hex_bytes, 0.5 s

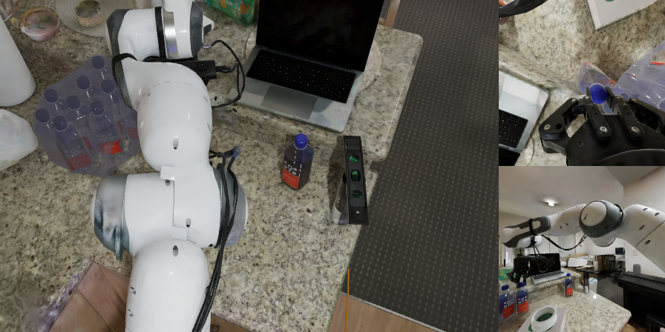R -155 866 801, 0 100 -1, -99 0 -14, 31. Camera 1034, 0 83 56, 100 0 0

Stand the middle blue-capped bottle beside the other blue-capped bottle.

7FB7FA8028197F580AFF6
